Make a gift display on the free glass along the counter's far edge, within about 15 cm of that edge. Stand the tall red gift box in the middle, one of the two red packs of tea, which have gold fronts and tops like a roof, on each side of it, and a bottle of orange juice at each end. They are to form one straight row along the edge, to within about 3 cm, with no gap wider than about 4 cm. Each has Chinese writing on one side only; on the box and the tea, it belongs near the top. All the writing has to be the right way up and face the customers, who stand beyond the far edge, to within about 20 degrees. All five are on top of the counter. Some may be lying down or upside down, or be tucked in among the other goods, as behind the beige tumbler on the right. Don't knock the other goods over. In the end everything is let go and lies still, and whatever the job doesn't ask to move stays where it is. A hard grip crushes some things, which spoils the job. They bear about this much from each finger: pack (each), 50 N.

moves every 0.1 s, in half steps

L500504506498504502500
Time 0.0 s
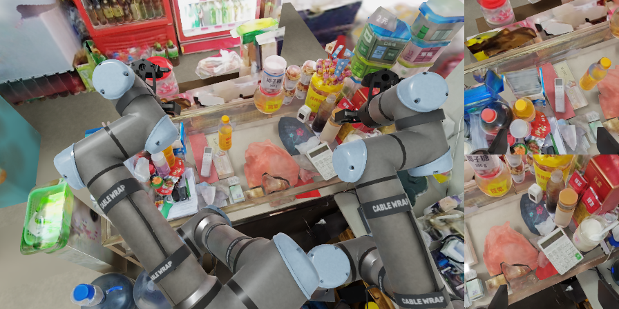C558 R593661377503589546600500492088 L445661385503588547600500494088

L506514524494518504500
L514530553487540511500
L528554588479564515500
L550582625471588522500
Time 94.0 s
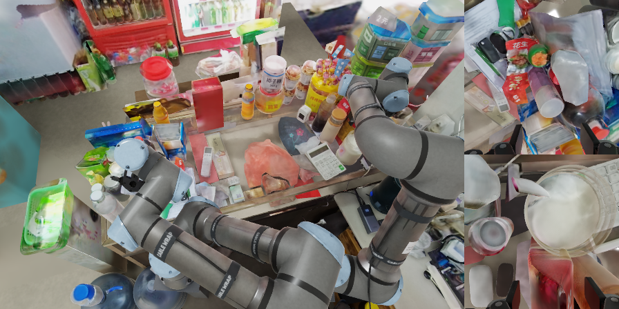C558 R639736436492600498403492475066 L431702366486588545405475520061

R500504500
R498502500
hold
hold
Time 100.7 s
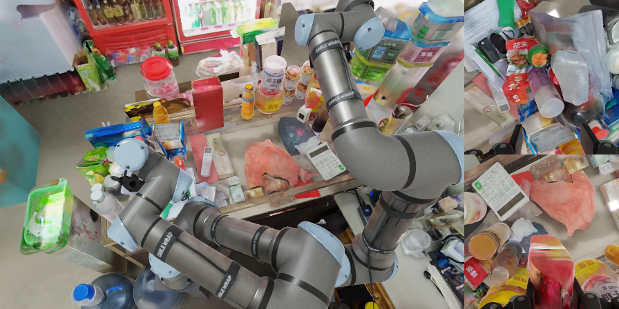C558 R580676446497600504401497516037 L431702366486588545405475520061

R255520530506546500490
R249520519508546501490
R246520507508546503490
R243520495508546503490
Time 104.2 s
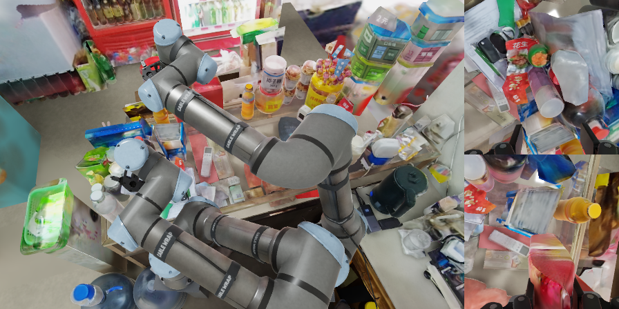C558 R447689432491597521456477587037 L431702366486588545405475520061

R424596659502550504490
R449574614502536504490
R473548570502522502490
R486528537500512500490
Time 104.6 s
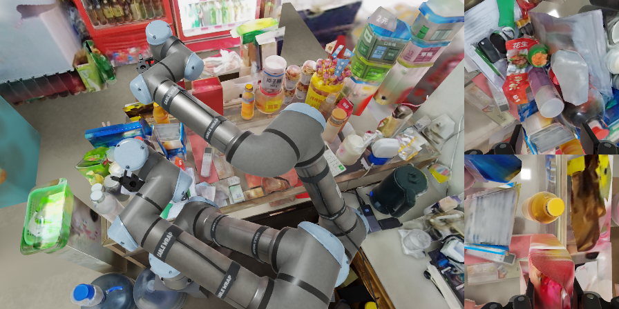C558 R440698447493597523471476593037 L431702366486588545405475520061

R495514518
R499506508
R502502504
hold
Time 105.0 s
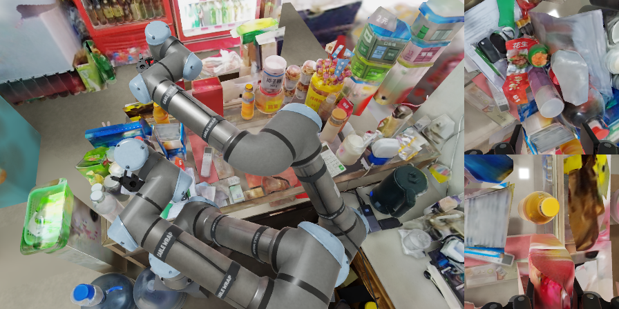C558 R439699449493597523473476593037 L431702366486588545405475520061

hold
hold
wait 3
R498512500
R498524502498500500490
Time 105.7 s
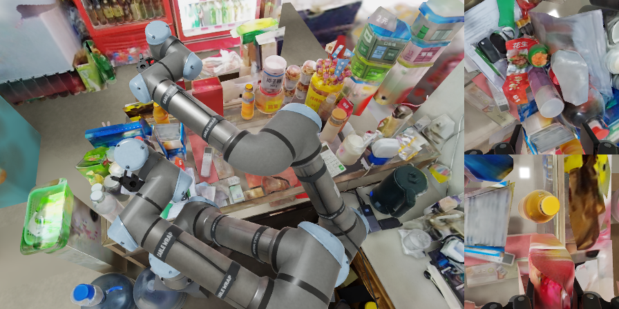C558 R440700449494597523473477593037 L431702366486588545405475520061

R496534506496500500490
R497540508494500500490
R497538508
R497540508
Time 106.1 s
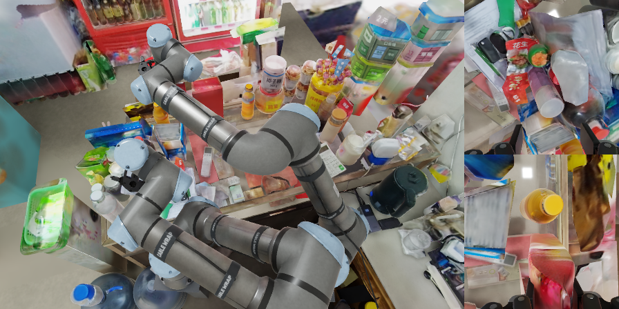C558 R440704449494598521473478594037 L431702366486588545405475520061

R495540508496500498490
R495544508494500498490
R495548508494500498490
R495538508
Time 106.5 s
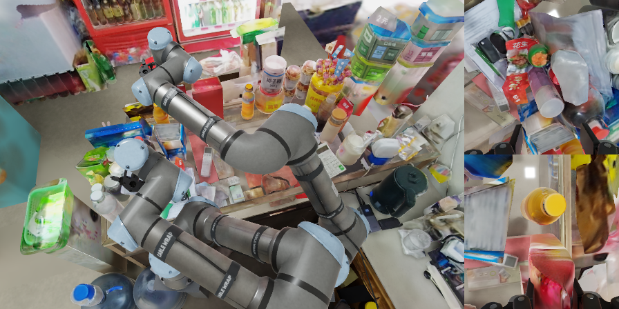C558 R439709450495598519473480594037 L431702366486588545405475520061

R496540506494500498490
R497542508494500498490
R497544508494500498490
R497548508494500498490
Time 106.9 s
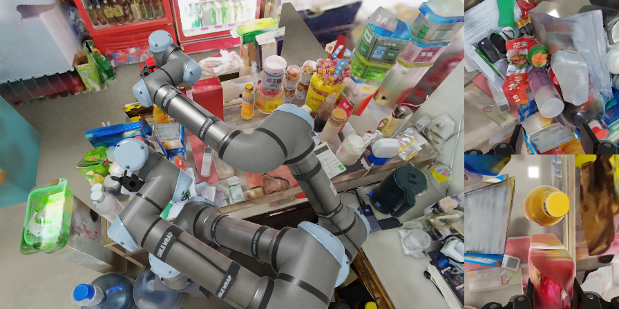C558 R439714451495599516473483595037 L431702366486588545405475520061

R496540506494500498490
R496540506494500498490
R497542508494500498490
R497544508494500498490
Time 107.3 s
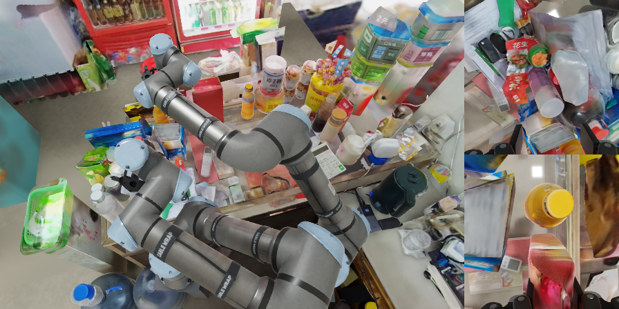C558 R439718452496599514473485595037 L431702366486588545405475520061

R497548508494500498490
R496540506494500498490
R496540506494500498490
R497542508494500498490
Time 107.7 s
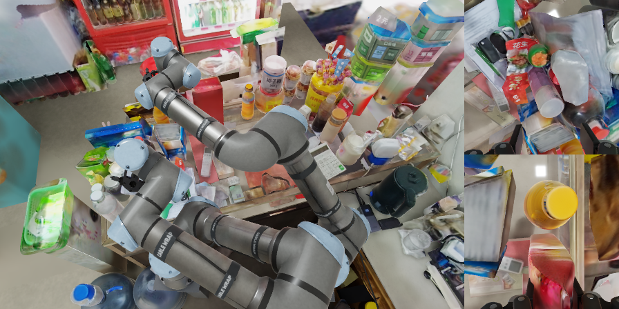C558 R438723453497599512473488595037 L431702366486588545405475520061

R497546508494500498490
R497548508494500498490
R498540506
R498542504
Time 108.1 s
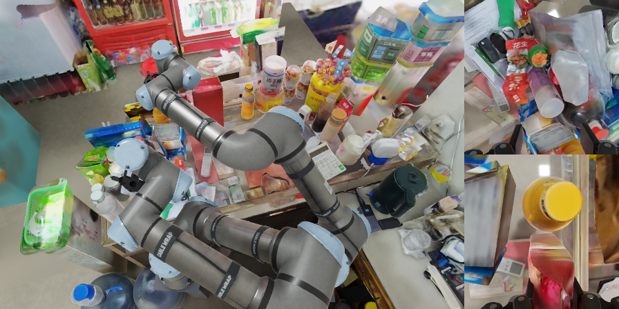C558 R438728454498600509473490596037 L431702366486588545405475520061

R498542504
R498546502
R498538502
R498534500
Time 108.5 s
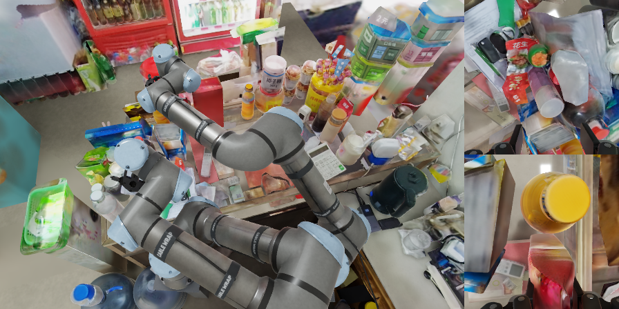C558 R438733454498600509473491596037 L431702366486588545405475520061

R498528500
R498522500
R498516500
R498512500498500500530
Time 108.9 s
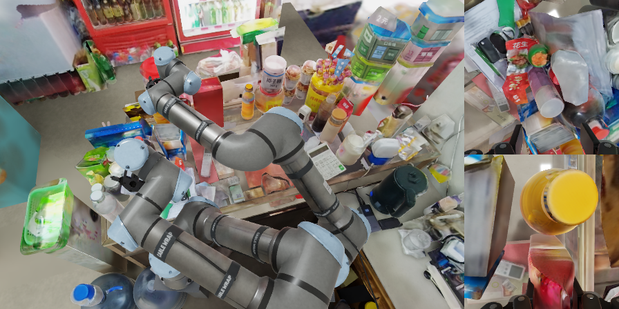C558 R438735454498600509473491596037 L431702366486588545405475520061

R498508500498500500530
R498506500498500500530
R500506500500500500530
R502504500500500500524
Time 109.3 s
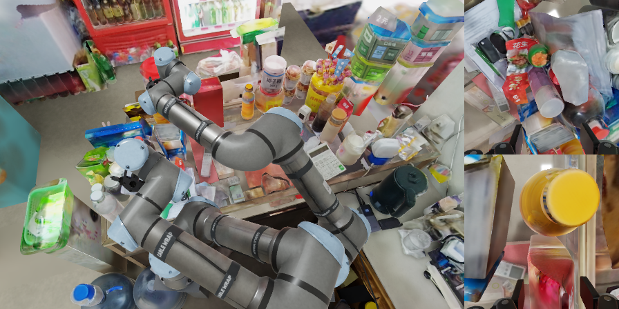C558 R438736454498600508473492596062 L431702366486588545405475520061

R500502500500500500508
hold
hold
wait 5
R500460496
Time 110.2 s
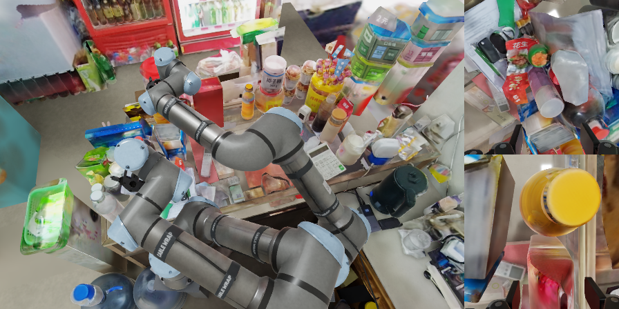C558 R438736454498600508473491596066 L431702366486588545405475520061

R502420494
R503382490
R505354486
R505370486
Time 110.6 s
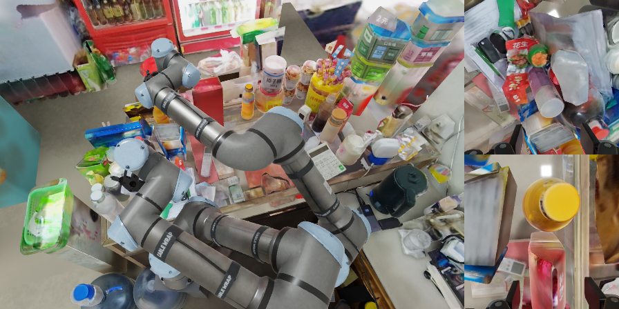C558 R438725454498600508473491596066 L431702366486588545405475520061

R505396488
R509418485
R511434483
R522422466
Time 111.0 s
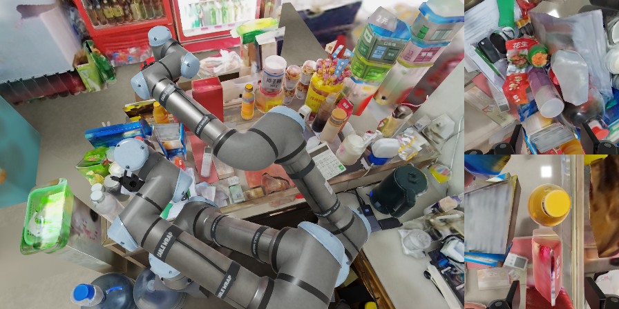C558 R439714452498600508473491596066 L431702366486588545405475520061

R533408452
R538406441
R542408437
R533432450
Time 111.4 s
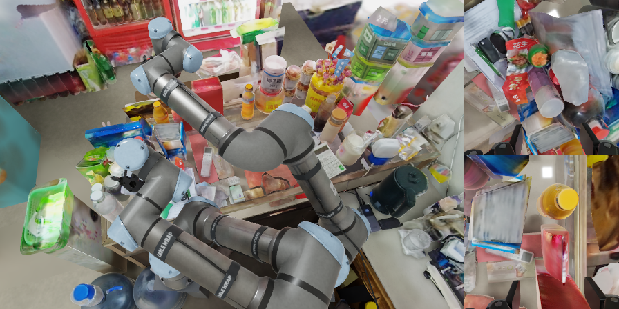C558 R443703446497600508473491596066 L431702366486588545405475520061

R524456464
R515476479
R509488487
R506494494
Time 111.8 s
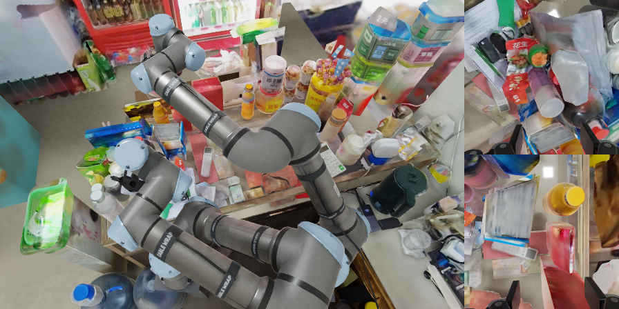C558 R445699443497600508473491596066 L431702366486588545405475520061

R504496496
R502498496
hold
hold
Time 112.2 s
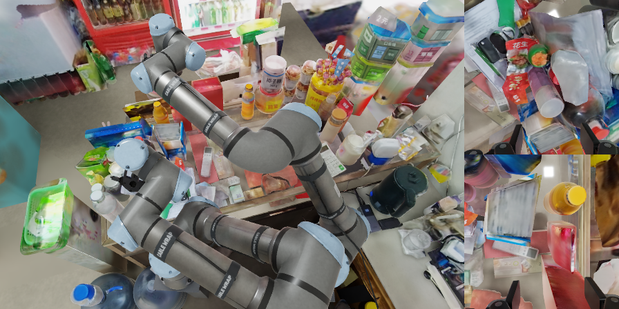C558 R445699443498600508473491596066 L431702366486588545405475520061

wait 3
R504500504
R513500507500496500500
R529500514500492500500
R550498523500488498500
R570496531500482498500
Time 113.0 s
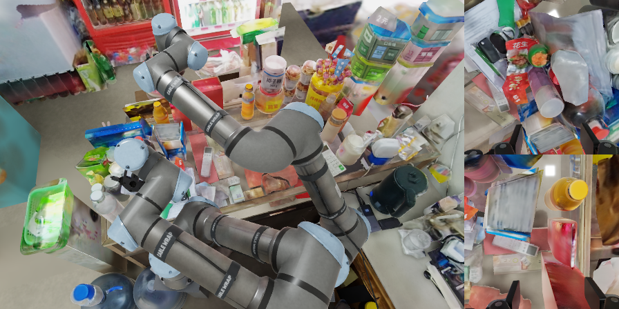C558 R448699444498600508470492595066 L431702366486588545405475520061

R591494540498478498500
R611494547498472498500
R632492549498468498500
R650492552498464498500
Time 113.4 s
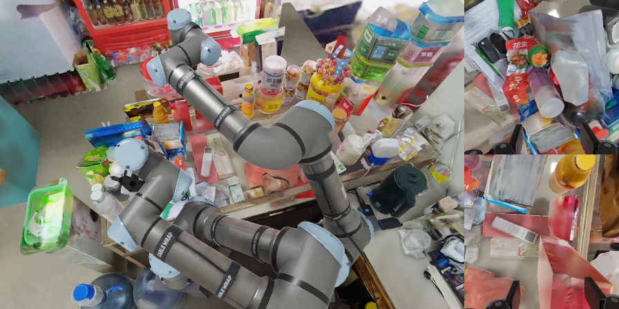C558 R461698449499600507460493591066 L431702366486588545405475520061

R666492553498460498500
R682492550496456500500
R696492547496452500500
R707494542496450500500
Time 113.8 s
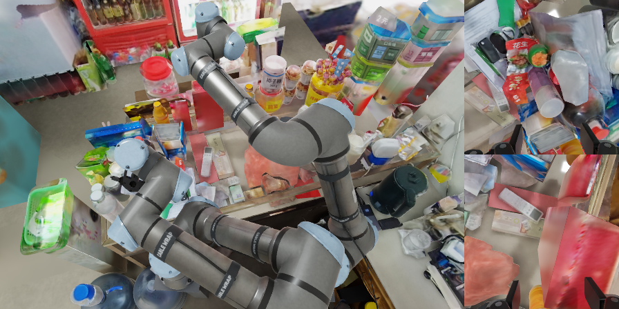C558 R482697455498600505444495583066 L431702366486588545405475520061

R717494534498448500500
R724496527498446500500
R730496517498444500500
R731496507498444502500
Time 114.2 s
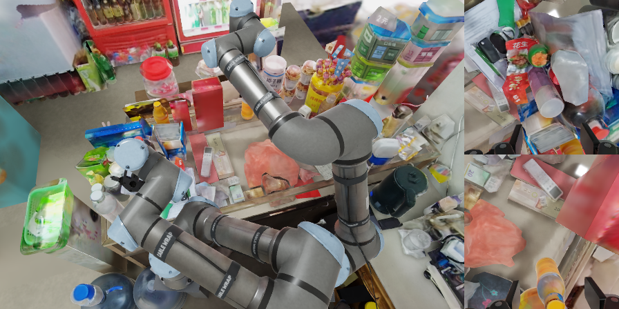C558 R509697459498600503427496568066 L431702366486588545405475520061

R732498497498442502500
R730498487498442502500
R727500479498442504500
R720502469500444504500
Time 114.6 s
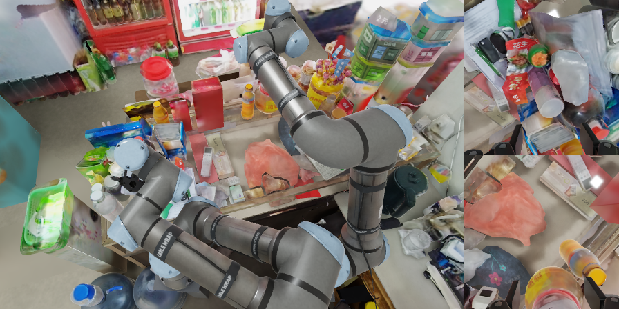C558 R536697458496600501413496549066 L431702366486588545405475520061

R712502462500446504500
R703504454500448504500
R693504449500448504500
R681504444502450504500
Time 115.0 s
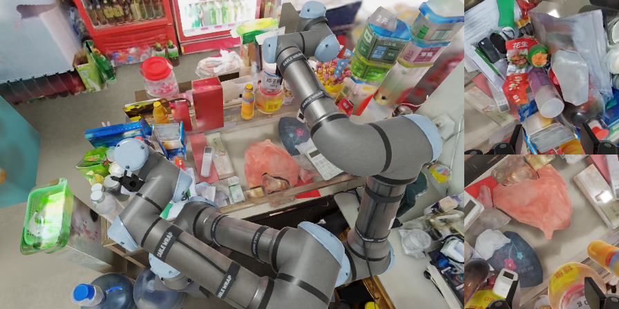C558 R559697453495600500405495531066 L431702366486588545405475520061

R666506441502454504500
R650506442502458504500
R634506443502462504500
R619506446502466504500
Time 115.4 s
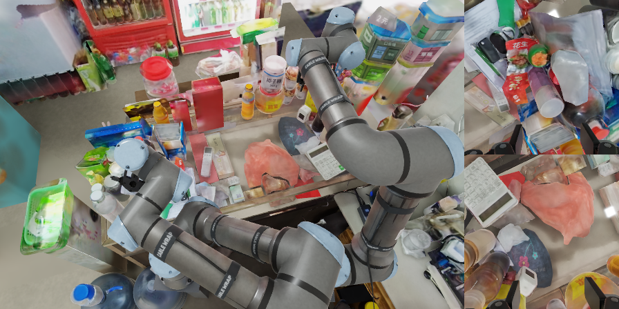C558 R580698445493600499401493511066 L431702366486588545405475520061

R601506451502470504500
R585504458502474504500
R566504466502480504500
R546502475502484502500
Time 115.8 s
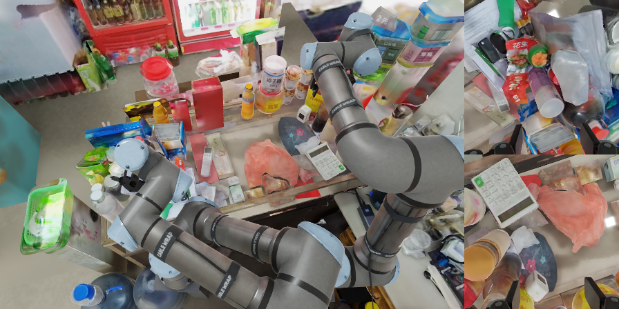C558 R591699440492600499400492500066 L431702366486588545405475520061

R529502484502490502500
R517500491502494502500
R510500497
R504500500
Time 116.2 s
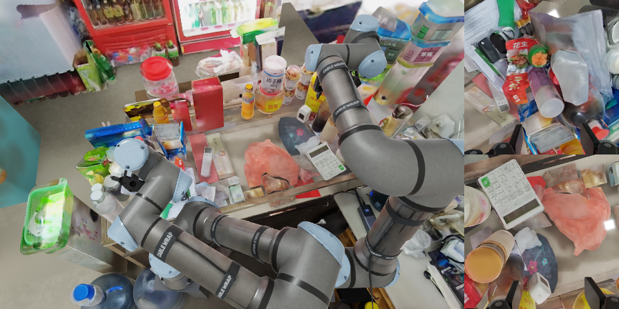C558 R594699438491600499400491496066 L431702366486588545405475520061

hold
hold
hold
hold
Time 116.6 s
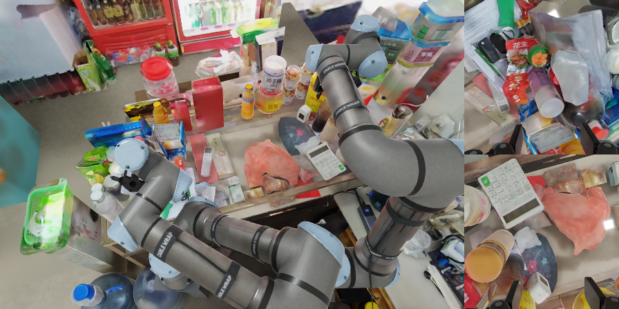C558 R594699438491600500400491496066 L431702366486588545405475520061

R511502507500498500500
R538514522500490498500
R577530543500480498500
R622550562500468498500
R665570575498460498500
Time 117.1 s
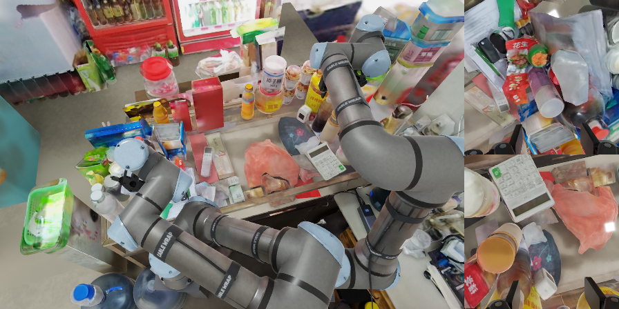C558 R599700442491600500401491491066 L431702366486588545405475520061

R693584575498454498500
R703592569498452500500
R692588555498456500500
R655574538498464500500
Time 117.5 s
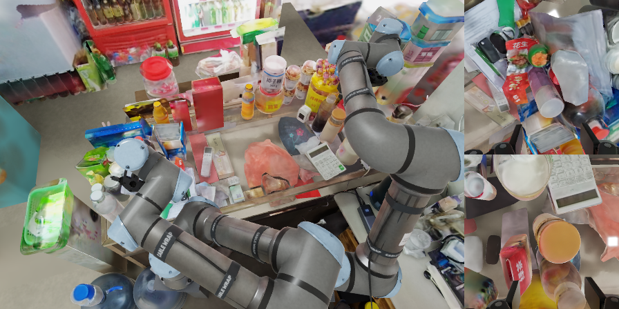C558 R624711452492600498405492470066 L431702366486588545405475520061

R606552523498476500500
R563534512498486500500
R532520504498494500500
R516512501
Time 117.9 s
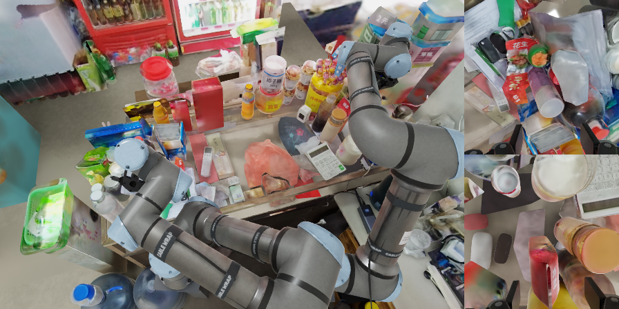C558 R634716454492600497408491463066 L431702366486588545405475520061

R506508500
R502504500
hold
hold
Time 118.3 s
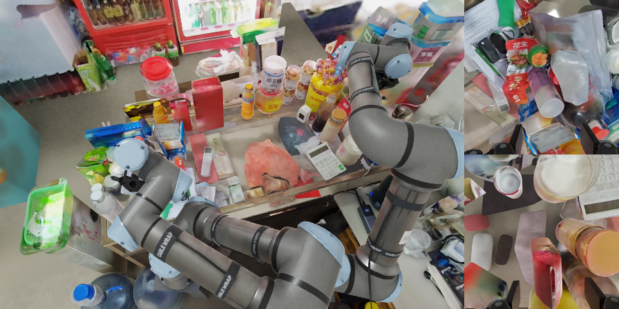C558 R635716454492600496408491463066 L431702366486588545405475520061

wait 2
R496506504500498500500
R495512508
R495518512500496500500
R495516512
